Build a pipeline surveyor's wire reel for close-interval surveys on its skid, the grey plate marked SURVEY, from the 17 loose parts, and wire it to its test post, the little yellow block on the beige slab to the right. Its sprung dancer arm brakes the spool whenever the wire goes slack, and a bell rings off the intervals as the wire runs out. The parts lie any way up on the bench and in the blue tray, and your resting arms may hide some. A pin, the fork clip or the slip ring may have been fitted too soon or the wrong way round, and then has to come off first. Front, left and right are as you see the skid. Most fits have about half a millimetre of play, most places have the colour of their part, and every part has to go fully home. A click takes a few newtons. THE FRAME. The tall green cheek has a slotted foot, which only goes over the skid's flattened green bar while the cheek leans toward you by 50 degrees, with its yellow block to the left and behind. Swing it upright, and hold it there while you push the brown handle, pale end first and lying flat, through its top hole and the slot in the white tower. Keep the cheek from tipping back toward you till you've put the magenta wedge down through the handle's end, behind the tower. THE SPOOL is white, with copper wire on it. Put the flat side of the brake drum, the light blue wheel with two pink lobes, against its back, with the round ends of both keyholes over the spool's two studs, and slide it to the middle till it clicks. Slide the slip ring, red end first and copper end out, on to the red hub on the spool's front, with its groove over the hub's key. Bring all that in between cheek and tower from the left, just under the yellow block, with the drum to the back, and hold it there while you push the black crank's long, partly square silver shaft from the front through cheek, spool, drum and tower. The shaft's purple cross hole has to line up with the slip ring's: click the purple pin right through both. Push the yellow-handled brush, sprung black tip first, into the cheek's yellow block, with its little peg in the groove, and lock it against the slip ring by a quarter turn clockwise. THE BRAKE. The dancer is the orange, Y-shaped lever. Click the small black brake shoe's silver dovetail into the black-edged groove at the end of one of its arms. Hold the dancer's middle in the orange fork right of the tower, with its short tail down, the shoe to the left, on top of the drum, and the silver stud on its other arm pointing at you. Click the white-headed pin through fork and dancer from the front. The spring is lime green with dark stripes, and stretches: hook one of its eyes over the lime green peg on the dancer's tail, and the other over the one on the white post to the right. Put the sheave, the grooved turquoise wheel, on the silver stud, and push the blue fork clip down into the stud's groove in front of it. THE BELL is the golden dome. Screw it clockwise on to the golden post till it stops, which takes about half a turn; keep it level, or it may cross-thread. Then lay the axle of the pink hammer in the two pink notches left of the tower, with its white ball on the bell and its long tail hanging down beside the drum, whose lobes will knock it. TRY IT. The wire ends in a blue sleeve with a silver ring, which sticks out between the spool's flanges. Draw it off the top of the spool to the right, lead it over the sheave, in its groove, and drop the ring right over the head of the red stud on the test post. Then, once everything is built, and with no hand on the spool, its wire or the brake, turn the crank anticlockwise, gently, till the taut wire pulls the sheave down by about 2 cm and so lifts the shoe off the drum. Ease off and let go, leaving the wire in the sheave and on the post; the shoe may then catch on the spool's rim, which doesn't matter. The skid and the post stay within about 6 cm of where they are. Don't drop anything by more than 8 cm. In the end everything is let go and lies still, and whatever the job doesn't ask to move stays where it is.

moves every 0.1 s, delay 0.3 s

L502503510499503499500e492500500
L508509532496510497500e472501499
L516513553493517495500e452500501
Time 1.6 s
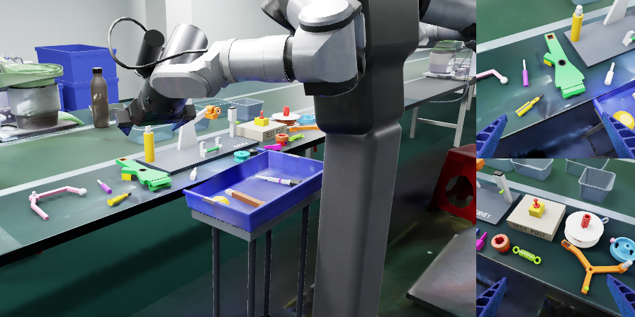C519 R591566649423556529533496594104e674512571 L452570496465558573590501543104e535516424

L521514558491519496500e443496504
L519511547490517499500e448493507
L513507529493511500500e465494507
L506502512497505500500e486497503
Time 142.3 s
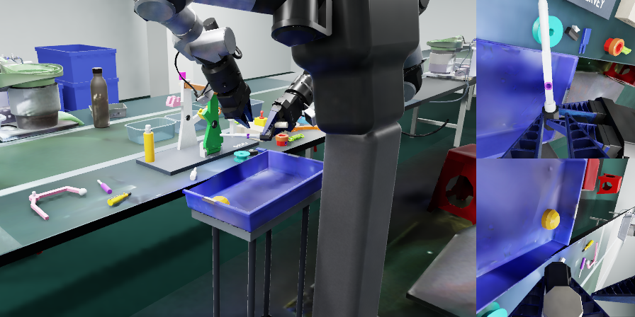C519 R522594558450558435475419447024e626556597 L512584563534582546531444577025e463491480

R504513465516478501490e462495521
R508517469519476502490e460492521
R513522477522475503490e459488521
R515525488523476503490e459484521
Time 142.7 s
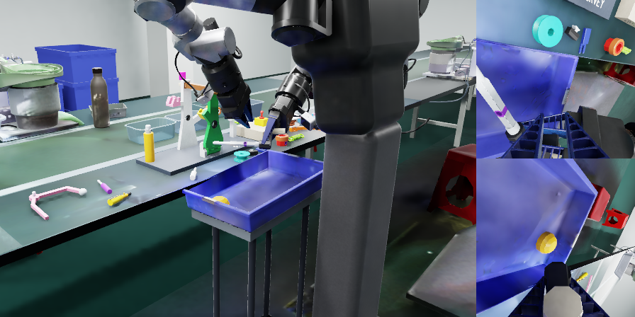C519 R522597544467569436495430428024e613555604 L512584563534582546531444577025e463491480

R516528500525477503490e459481520
R515529511526478504490e461478517
R513528521526479505490e464476515
R510526530526481505490e467475513
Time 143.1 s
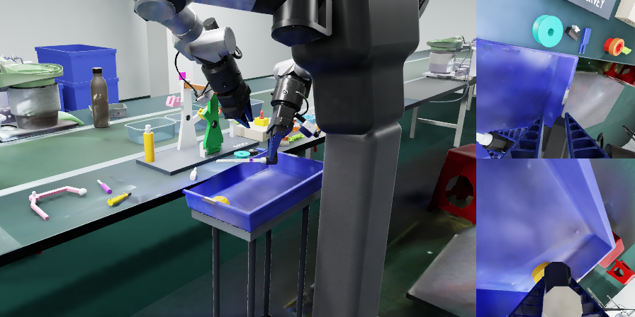C519 R527608538483587454525459413024e597549612 L512584563534582546531444577025e463491480

R506521534524484505490e470476510
R502516535520486504490e475478508
R500511532517489504490e481481506
R499507527513492503490e486486504
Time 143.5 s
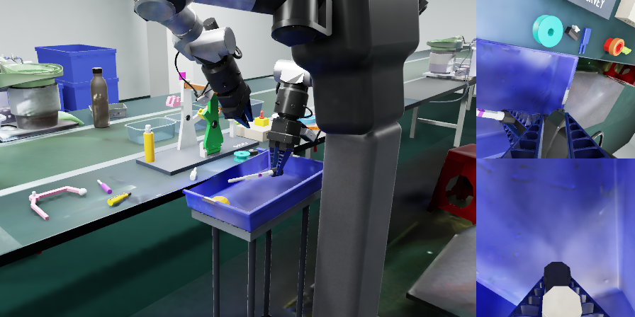C519 R531617548485597480549490413024e584541617 L512584563534582546531444577025e463491480

R500504515507495501490e492492502
R499501507503498501490e497497501
R499500503
hold
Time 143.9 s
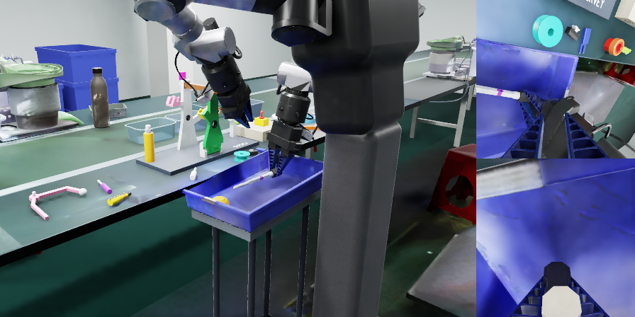C519 R531621559482598499562511422024e577534619 L512584563534582546531444577025e463491480

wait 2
R500502501
R500504501
R501506500
R501506500
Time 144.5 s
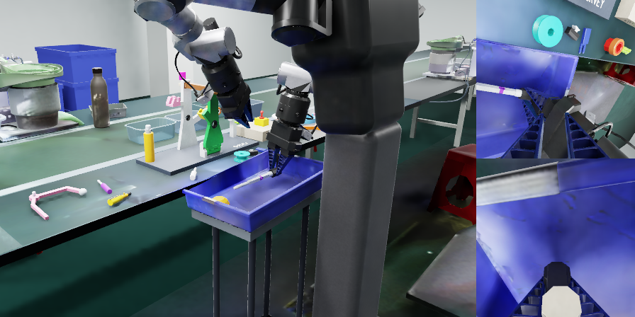C519 R531622560481598500562512423024e576534619 L512584563534582546531444577025e463491480

R501505499e494496500
R500504499e493494500
R499503500500499500490
R500504500
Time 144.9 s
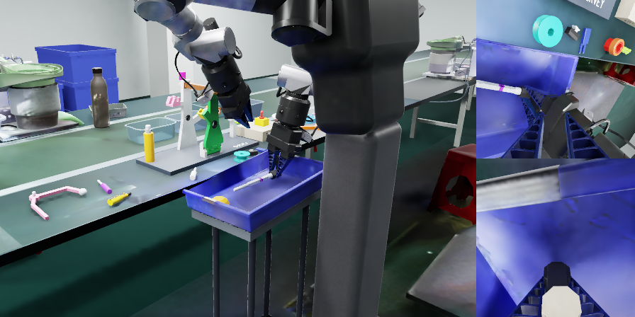C519 R531623560481598500562512422024e576534619 L512584563534582546531444577025e463491480

R501504500
R501503500500499500490
R500503499
R500504500
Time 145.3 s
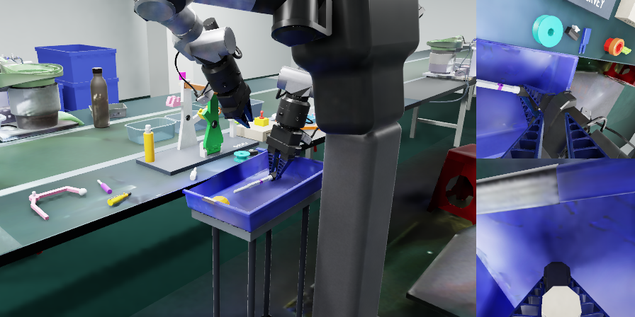C519 R531625560481598500562512423024e575533619 L512584563534582546531444577025e463491480

R500504500
R501504499
R500504499
R501504499500499500490
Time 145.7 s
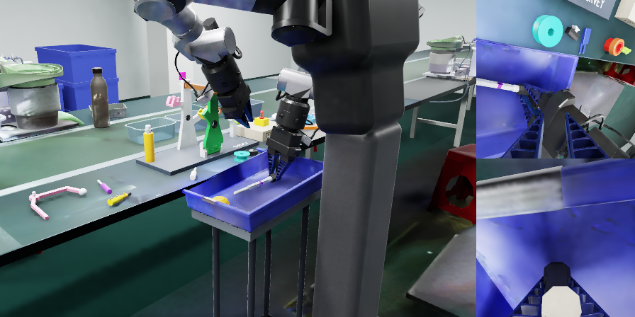C519 R531626560481598499563512423024e575533619 L512584563534582546531444577025e463491480

R501503499
hold
hold
hold
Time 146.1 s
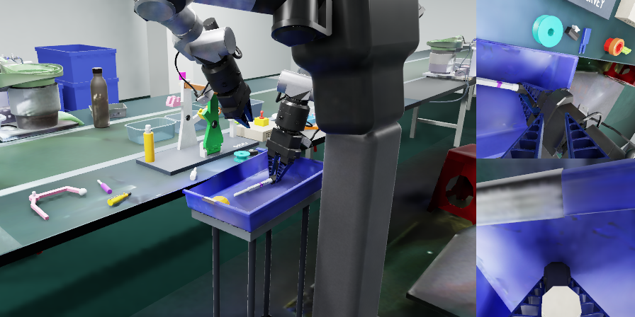C519 R531627560481598500563512424024e575534619 L512584563534582546531444577025e463491480

hold
R500500500500500500514
R500500500500500500513
R500500500500500500510
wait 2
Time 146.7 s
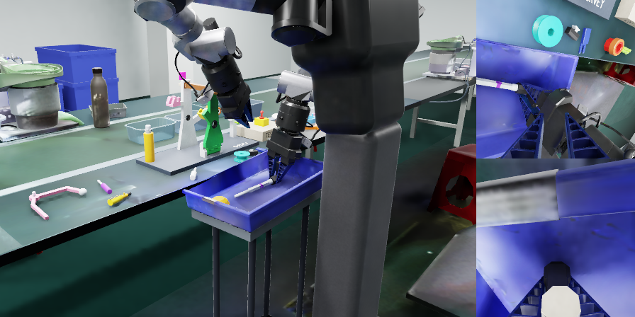C519 R531627560481598499563512424030e575534619 L512584563534582546531444577025e463491480

hold
R501494500
R502488500
R502485501
R501489501
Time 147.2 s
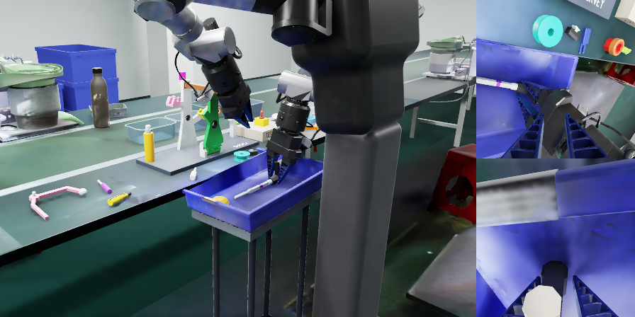C519 R531627560481598499564512424035e575534619 L512584563534582546531444577025e463491480

R501489501
R502486502
R502484502
R501489501e493487504
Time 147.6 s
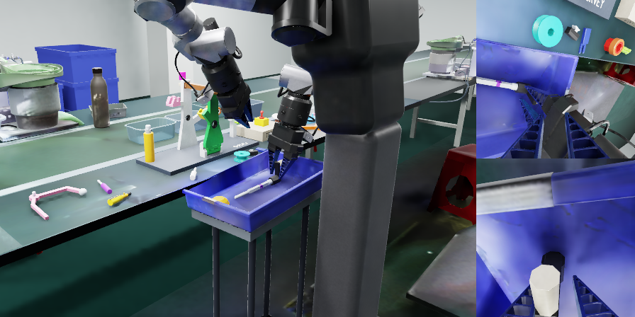C519 R532622560481598499564512424035e575531620 L512584563534582546531444577025e463491480

R500495501e493490502
hold
hold
hold
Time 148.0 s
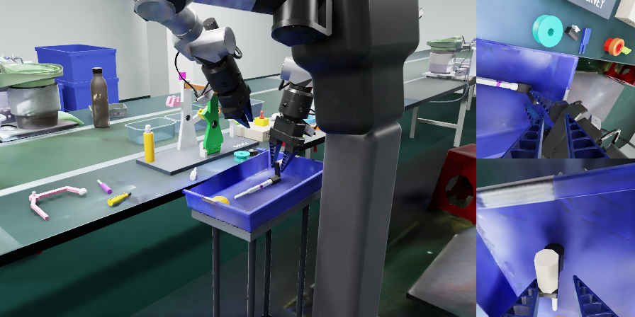C519 R533618560481598499563512423035e574529622 L512584563534582546531444577025e463491480

hold
R503493503e503496504
R509477512499501499500e512487515
R516458522e523477525
R520448525e529471528
R521452521501499502500e528472523
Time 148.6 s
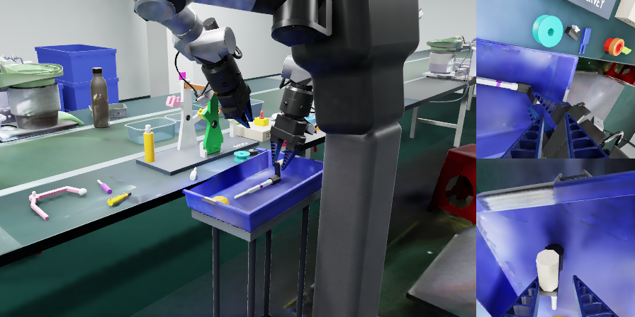C519 R535614562482598499563510423035e576525625 L512584563534582546531444577025e463491480

R514467514e520480514
R506486505e509491506
R501496501
hold
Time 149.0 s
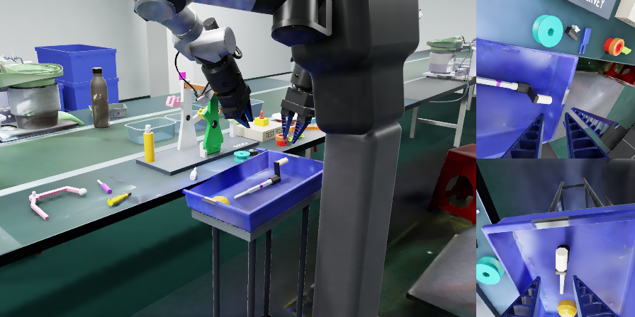C519 R543596571482598499563511423035e585516633 L512584563534582546531444577025e463491480

hold
hold
hold
hold
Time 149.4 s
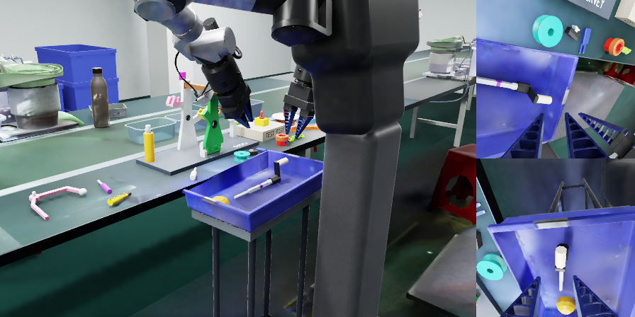C519 R544595571481598500563512423035e586515634 L512584563534582546531444577025e463491480

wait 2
R499500501e501500500
R497500501499503500500e501500500
R495499501498506501500e502501500
R493499502497509501500e503503500
R491498503497512501500e504504500
R488498505496515501500e504505500
R487498506495517501500e506505500
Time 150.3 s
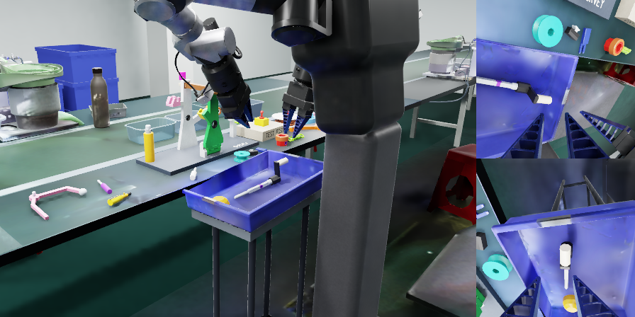C519 R542595572480598499557511418035e587515634 L512584563534582546531444577025e463491480

R485497508494519502500e507506500
R484496510494522502500e508506500
R483496512493524502500e507507500
R482495514492526502500e508507500
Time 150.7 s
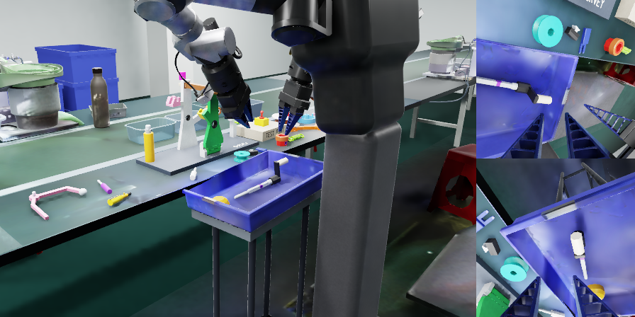C519 R537594574478597498538507408035e589517634 L512584563534582546531444577025e463491480

R482495517492528502500e509507499
R483495519491530502500e510508499
R484495522490532502500e511507499
R484495525490533502500e512507499
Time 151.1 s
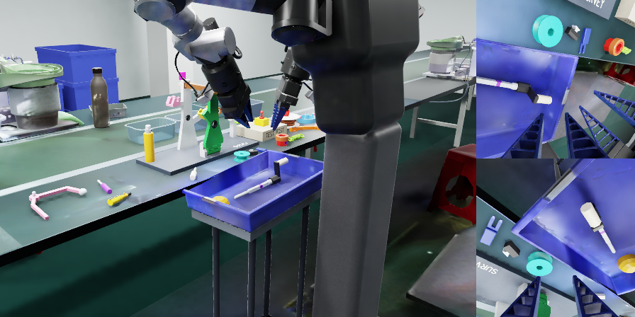C519 R528591580473596497496496400035e593519634 L512584563534582546531444577025e463491480

R485494528489534502500e512507499
R487494531488535502500e514507499
R489495534488536503500e514507499
R491496536488538503500e514507498
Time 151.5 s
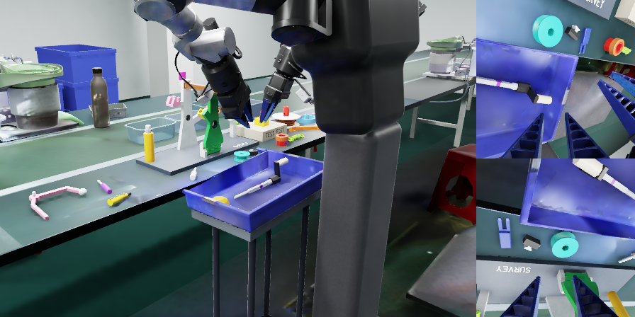C519 R522589589468595496456482412035e597522634 L512584563534582546531444577025e463491480

R494496538488538503500e514507498
R497495540488538503500e515506498
R500496541487538503500e515505498
R503497542487539504500e516505497
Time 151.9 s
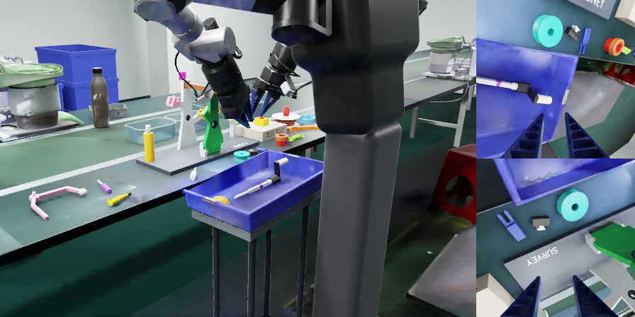C519 R517586605462592499416465459035e604525633 L512584563534582546531444577025e463491480

R506497543487539504500e516505497
R509497544487538504500e516504497
R512498544487538504500e516503497
R516499543487538504500e516503496
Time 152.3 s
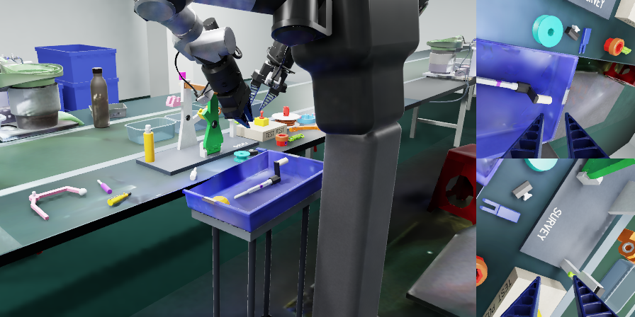C519 R518584622458590505411458519035e610527632 L512584563534582546531444577025e463491480

R519499542488538505500e516503496
R521499542489537505500e517502496
R522499540489536505500e515502496
R524499538489535505500e515501496
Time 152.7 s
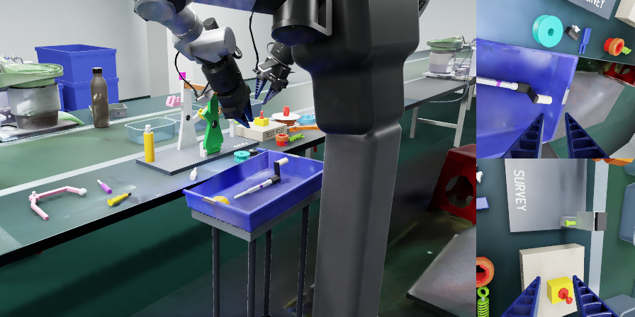C519 R523582640456589512441461570035e616528631 L512584563534582546531444577025e463491480

R526499536490533505500e515501496
R527499534491532506500e515500496
R527499531491530506500e514500496
R527499529492529505500e512500496
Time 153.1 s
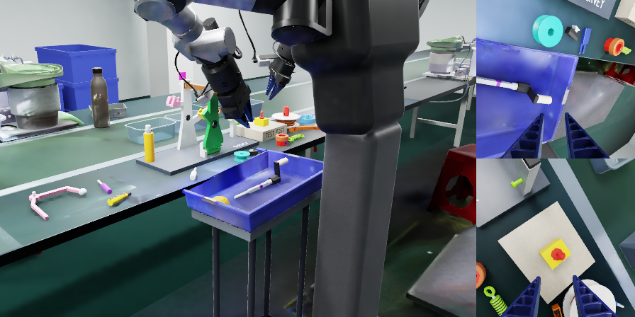C519 R533581656457588521488471595035e622528629 L512584563534582546531444577025e463491480

R526499527492527505500e511500496
R525499524493525505500e511499496
R525499522494523505500e511499496
R523499518495520504500e509499497
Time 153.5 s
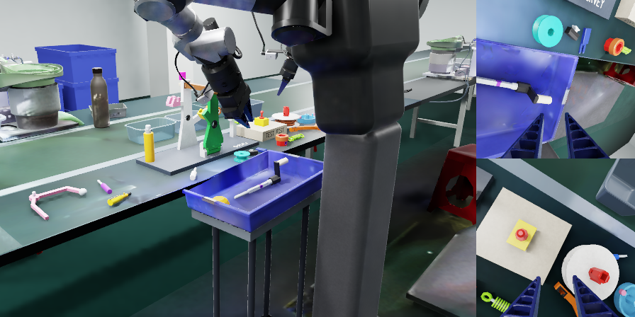C519 R543580668461587528531484594035e627528628 L512584563534582546531444577025e463491480

R521499516495519504500e508499497
R518499514496516503500e506499498
R516500511497513503500e506499498
R512500508498510502500e505500498
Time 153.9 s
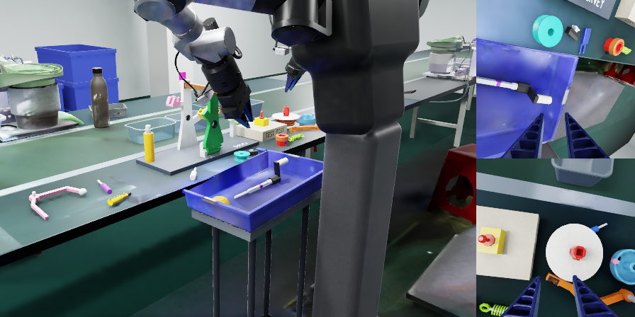C519 R552579676464587533560494580035e631528627 L512584563534582546531444577025e463491480

R509501506498507501500e503500499
R506501504499504501500e502500499
R503501501e502500499
hold
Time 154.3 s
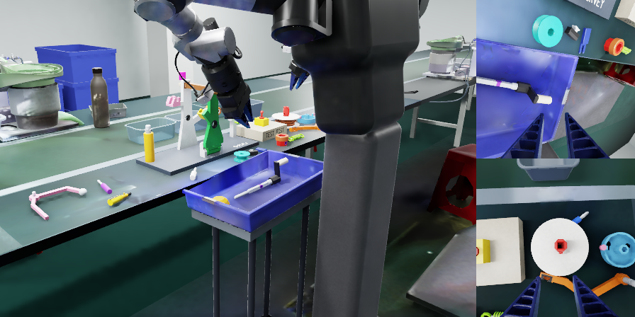C519 R557579680466587536570498571035e633528626 L512584563534582546531444577025e463491480

hold
hold
hold
R498510503e496504500
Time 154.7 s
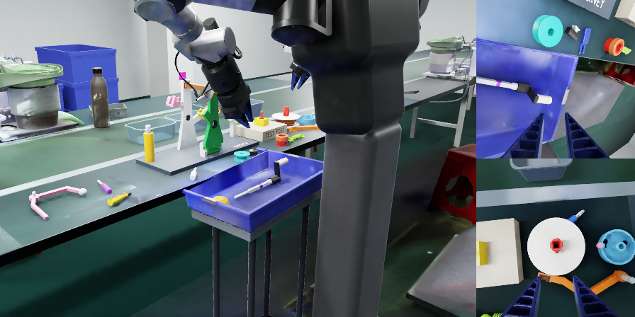C519 R558579680467587536572499569035e632529626 L512584563534582546531444577025e463491480

R492532510499501500500e489512498
R488550512e482518497
R491544508499500499500e485515497
R497521502e493507498
R499504501
hold
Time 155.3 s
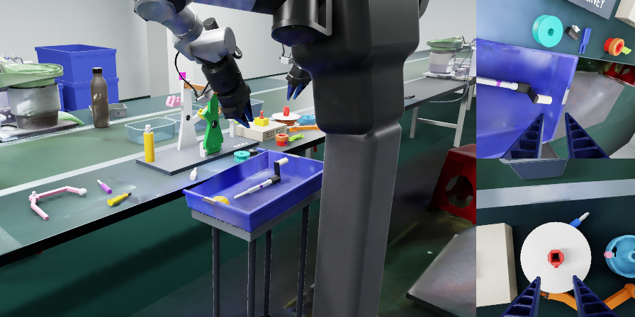C519 R554594685467587536573499569035e629532625 L512584563534582546531444577025e463491480

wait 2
R498504501500499501500
R496509503
R497512503500499501500
R496512503
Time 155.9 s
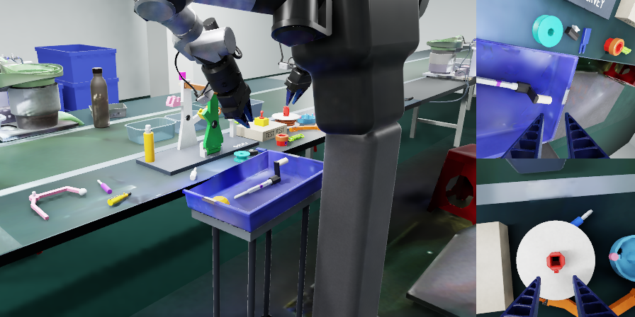C519 R554595685467587536572499569035e627534624 L512584563534582546531444577025e463491480

R497512503501499500500e499499501
R496511503e498499501
R498511504
R496511504
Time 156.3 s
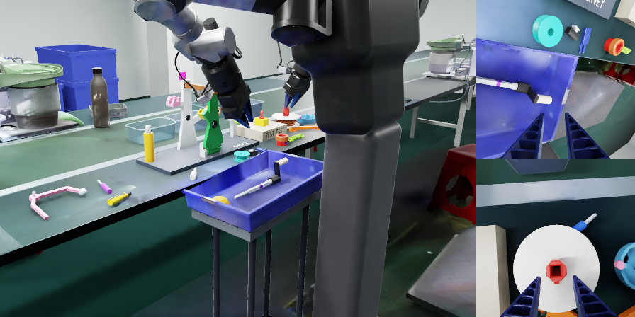C519 R552600687465586536571500570035e626535624 L512584563534582546531444577025e463491480

R496511503
R496511504
R498507502500499501465
R499503500500500501465
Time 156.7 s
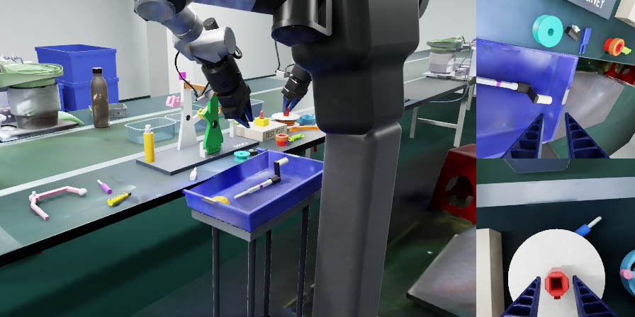C519 R551604688465586536571499570035e624535624 L512584563534582546531444577025e463491480

R501501500500500500480
R501501499500500499480
R501501499499500500480
R500495499
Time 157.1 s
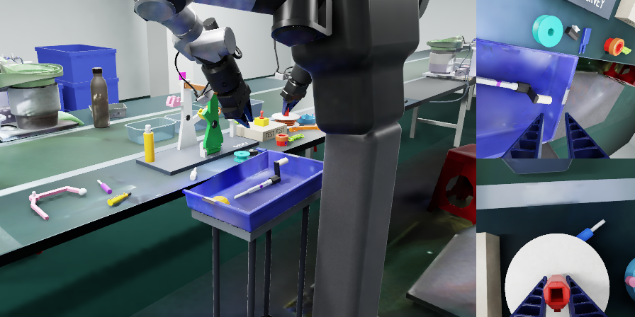C519 R550606689464586536571500571022e623536624 L512584563534582546531444577025e463491480

R500489500
R500484501
R499484502
R499485501
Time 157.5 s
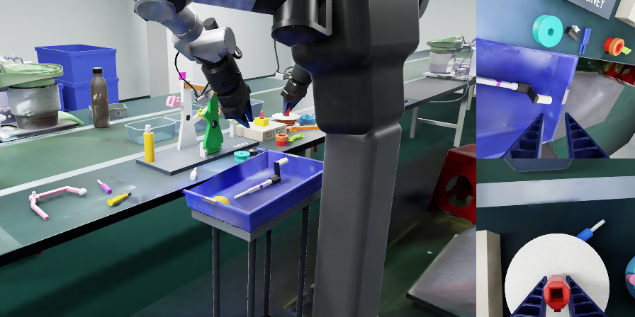C519 R550605688464587535571500571022e623535625 L512584563534582546531444577025e463491480

R499484501
R498482502
R498484502
R499490501
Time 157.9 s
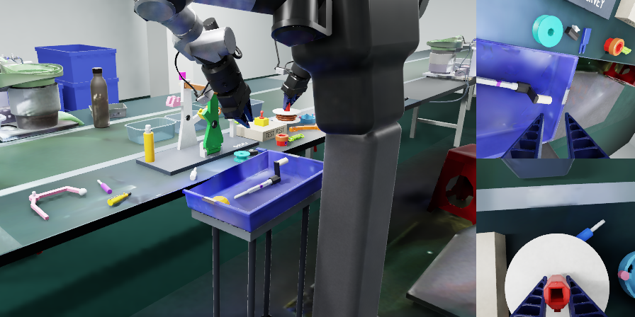C519 R550599688464587535571500571022e624533626 L512584563534582546531444577025e463491480

R499495501
R500498501
hold
hold
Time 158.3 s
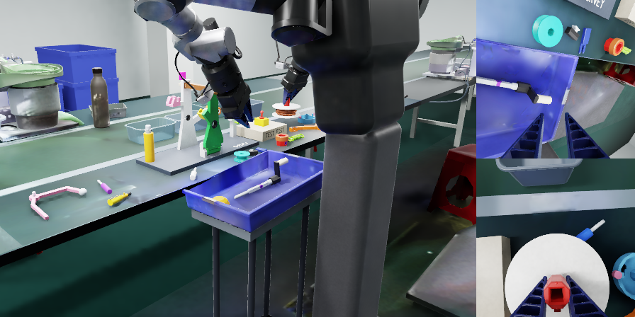C519 R550595689464586535571500571022e625532627 L512584563534582546531444577025e463491480

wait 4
L500500501500501501500e500501501
L499498505500504503500e499503504
L499496509501509504500e499506508
L498492514502512506500e498509510
L499488516502515506500e498512512
L503482518503518505500e499514514
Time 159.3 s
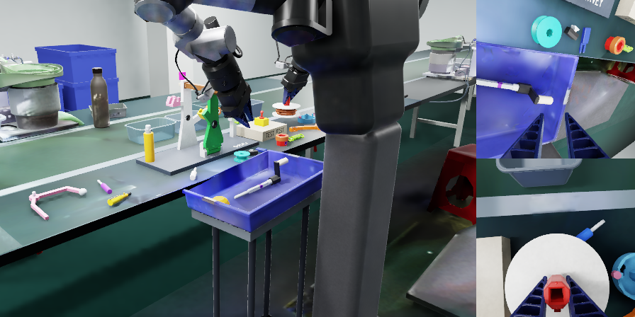C519 R550595689464586535571500571022e625532627 L512583564534583544537445575025e463492481

L504478518504519504500e499515514
L507472516505520502500e500517514
L508468513505521500500e501518513
L509465509506521499500e501517512
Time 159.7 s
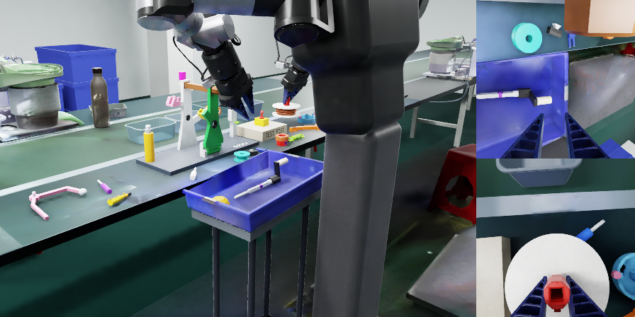C519 R550595689464586535571500571022e625532627 L513577570538585537561447559025e463497487

L509464506507519497500e502516509
L509466502508517496500e502515507
L506470500507515495500e502513505
L504477499505512496500e502510505
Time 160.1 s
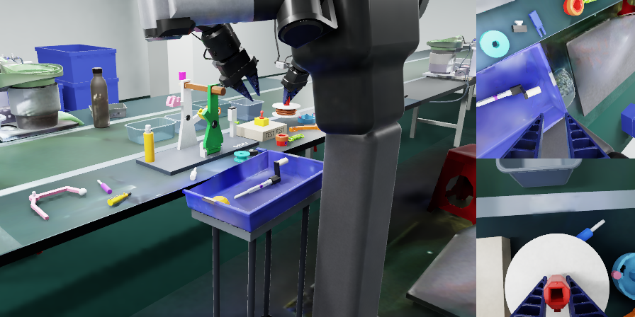C519 R550595689464586535571500571022e625532627 L517563573550581530575442532025e463504492

L502486500504506498500e501506503
L501494500e500503500
hold
hold
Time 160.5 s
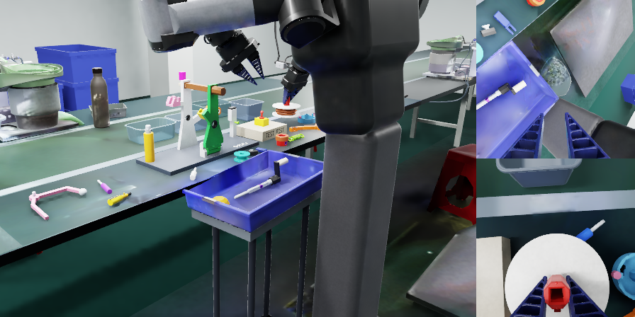C519 R550595689464586535571500571022e625532627 L519554573558576527576437515025e464508494

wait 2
R499498499501498501490e504499499
R496492497503494504490e514495498
R493485492506489509490e526490496
R490478484507485512490e536485493
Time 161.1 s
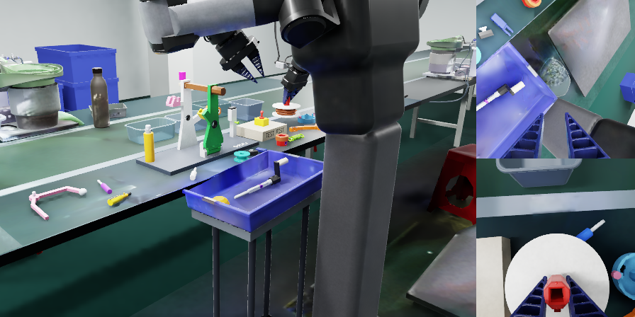C519 R550595689464586535570501571022e626531626 L519553573559576528576436513025e464508494

R488474472507483513490e539479492
R486471463507482514490e538475491
R486473454505482513490e533472491
R488477453503485511490e526473493
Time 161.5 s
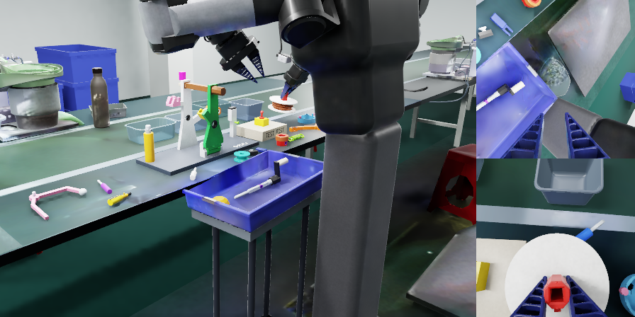C519 R545585683442574534554504584022e638525625 L519553573559576528576436513025e464508494

R490482459501488508490e518478495
R495490472500493505490e510487497
R498496489500497502490e504495498
R500501497
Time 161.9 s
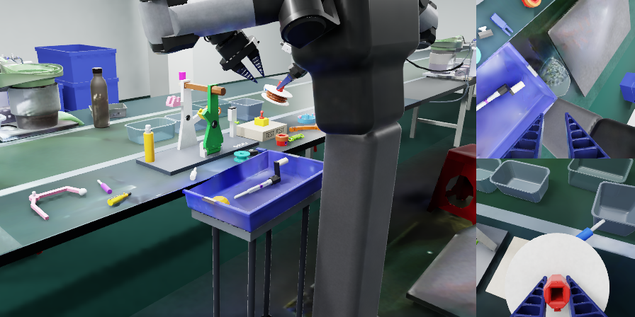C519 R540575667426563524535506594022e648516622 L519553573559576528576436513025e464508494

hold
hold
hold
hold
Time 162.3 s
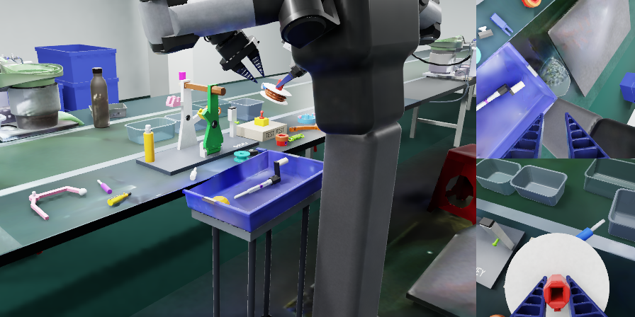C519 R539573662423560520530507595022e650513621 L519553573559576528576436513025e464508494

R498502494501498500490e500501499
R492507479502493501490e501501499
R485513458504487504490e501502498
R483517438506481506490e502502498
R484517420506478508490e502502497
R487511408505477510490e503503497
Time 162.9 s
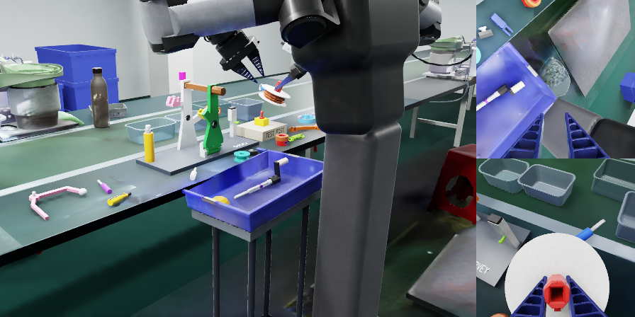C519 R535576654419557515521503598022e650514621 L519553573559576528576436513025e464508494

R492502402503478513490e503503496
R498492404502481515490e504502496
R503484412501485516490e504502496
R506476423499489516490e503501497
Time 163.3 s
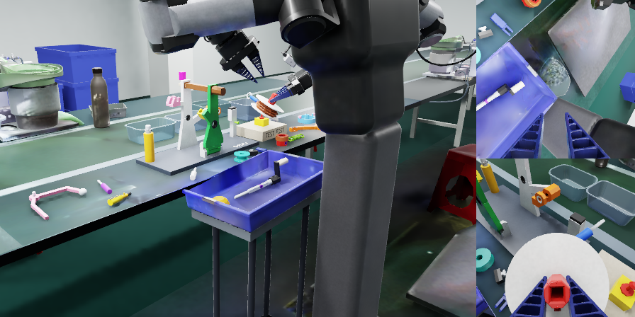C519 R529579624411545495492495600022e651515620 L519553573559576528576436513025e464508494

R507474439498493514490e503500497
R507477456498495510490e502500498
R505485476499498506490e502500499
R502494490e501500499
